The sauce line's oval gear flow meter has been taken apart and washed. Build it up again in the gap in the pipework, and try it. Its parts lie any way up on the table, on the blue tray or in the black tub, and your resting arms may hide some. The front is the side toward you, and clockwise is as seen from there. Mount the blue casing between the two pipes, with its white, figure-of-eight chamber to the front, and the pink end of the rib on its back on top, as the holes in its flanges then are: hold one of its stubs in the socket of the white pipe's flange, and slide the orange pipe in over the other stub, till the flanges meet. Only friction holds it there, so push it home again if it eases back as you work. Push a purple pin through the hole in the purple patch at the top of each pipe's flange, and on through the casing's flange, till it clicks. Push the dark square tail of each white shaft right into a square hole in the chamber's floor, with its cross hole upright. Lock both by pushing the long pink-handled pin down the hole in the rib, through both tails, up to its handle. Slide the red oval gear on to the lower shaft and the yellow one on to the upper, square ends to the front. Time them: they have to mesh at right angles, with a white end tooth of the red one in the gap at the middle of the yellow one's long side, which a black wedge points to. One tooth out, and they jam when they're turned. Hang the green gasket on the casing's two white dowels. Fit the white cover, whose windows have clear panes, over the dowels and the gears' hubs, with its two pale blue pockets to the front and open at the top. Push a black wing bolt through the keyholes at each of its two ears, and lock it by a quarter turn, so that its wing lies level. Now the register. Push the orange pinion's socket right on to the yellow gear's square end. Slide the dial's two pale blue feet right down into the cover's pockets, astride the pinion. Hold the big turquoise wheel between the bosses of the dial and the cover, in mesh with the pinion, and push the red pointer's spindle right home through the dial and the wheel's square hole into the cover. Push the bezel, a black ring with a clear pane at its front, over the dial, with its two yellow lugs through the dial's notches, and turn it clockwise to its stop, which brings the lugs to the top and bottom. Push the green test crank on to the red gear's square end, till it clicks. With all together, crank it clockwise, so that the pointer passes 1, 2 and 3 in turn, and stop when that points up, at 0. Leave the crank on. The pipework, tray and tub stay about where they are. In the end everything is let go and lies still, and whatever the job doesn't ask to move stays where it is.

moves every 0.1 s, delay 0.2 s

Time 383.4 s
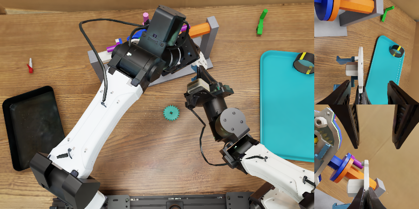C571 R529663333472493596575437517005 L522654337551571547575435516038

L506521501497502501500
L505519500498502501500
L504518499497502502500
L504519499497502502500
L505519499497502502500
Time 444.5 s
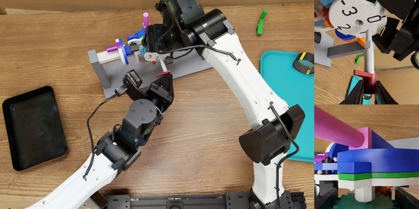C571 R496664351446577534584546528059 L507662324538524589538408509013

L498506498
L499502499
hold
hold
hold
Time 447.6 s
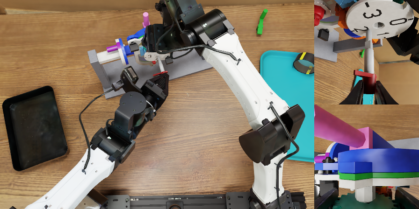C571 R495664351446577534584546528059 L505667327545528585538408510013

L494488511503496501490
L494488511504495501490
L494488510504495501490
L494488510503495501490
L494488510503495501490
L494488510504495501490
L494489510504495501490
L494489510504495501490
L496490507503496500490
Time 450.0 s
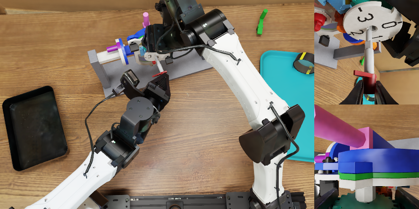C571 R495664351446577534584546528059 L504665326536526589539409511013

L506497498500503499490
L507497497500503499490
L507497497500503499490
L507497497500503499490
L507497497500504498490
L507497497500503499490
L506497498500503499490
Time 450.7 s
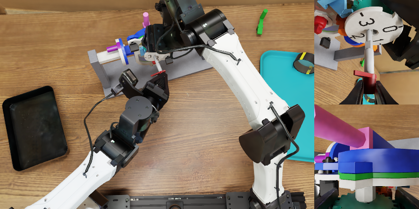C571 R495664351446577534584546528059 L503665326536526590539409512013

L504498498
L502500499
hold
hold
hold
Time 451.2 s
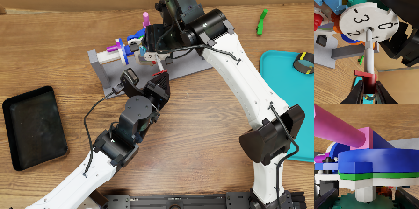C571 R495664351446577534584546528059 L504664326538526589538408510013

hold
L500501500499501500490
L501501500
L501501500499502499490
hold
L499500501
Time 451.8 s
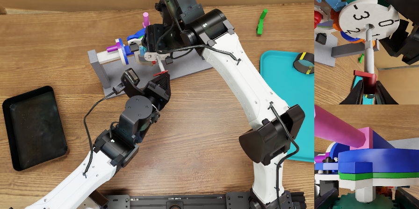C571 R495664351446577534584546528059 L505665326539526588538408510013

L497500503500501499490
L497500503
L498500503500502499490
L499500502
L498500503500502499490
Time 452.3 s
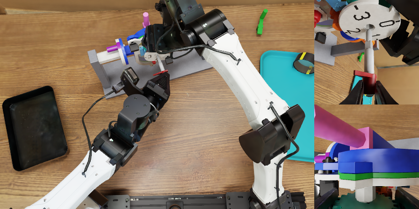C571 R495664351446577534584546528059 L505665326541526587537408510013

L499499503
L499499503500502499490
L499499502
L499499502
hold
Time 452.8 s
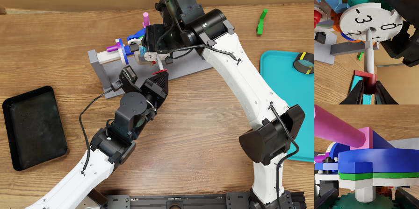C571 R495664351446577534584546528059 L504665327543527586537407510013

hold
hold
L500499502
hold
hold
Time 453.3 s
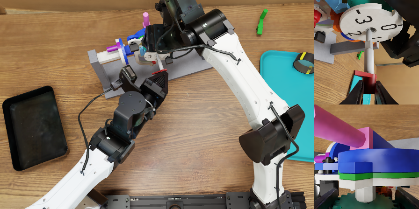C571 R495664351446577534584547528059 L504665327544527586536407510013

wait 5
L499499500501500501490
L499499500501500502490
L498499502501498504490
L496499504501497504490
L494501507501496504490
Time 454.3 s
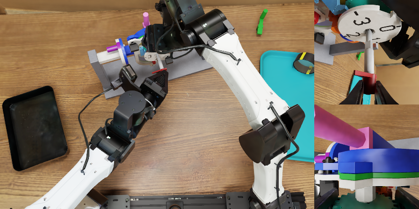C571 R495664351446577534584547528059 L504664328544526586537407509013

L492500511501496503490
L491500513501497503490
L492500512500498502490
L495500509
L494499509
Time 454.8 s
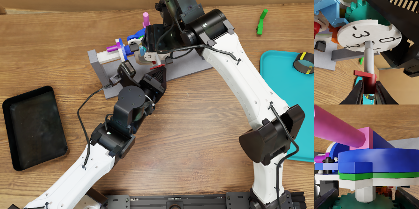C571 R495664351446577534584547528059 L503664331541527587540409509013

L494499509
L495499509
L495499508
L494499507
L495499505
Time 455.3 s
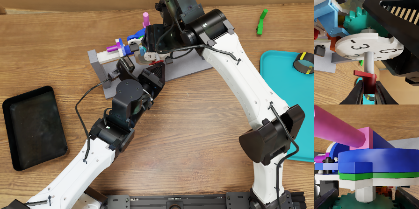C571 R495664351446577534584547528059 L502664334542527587540409510013

L496499503
L496499502
L496499502
L496499502
L496499502
L496499502
L496499502
L496499502
L496499502
L497499502
L497500502
L497500502
L497499501
L497499501
L497499501
L497499501
L498500501
L498499501
L498500501
L498500501
L498500501
L498499500
L498500500
L497499502501499499490
L496499503
R500500500500500500515 L494500507
R501500500500500500515 L493500509501499498490
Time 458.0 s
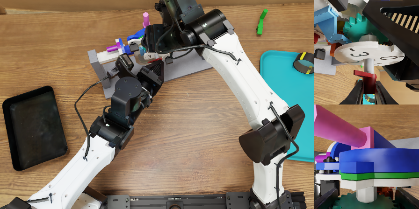C571 R495664351446577533584547528059 L501664336541527587540409510013

R501500500500500500510 L495500508
L494501509
L492501510
L491501512500497500490
L490501513500496501490
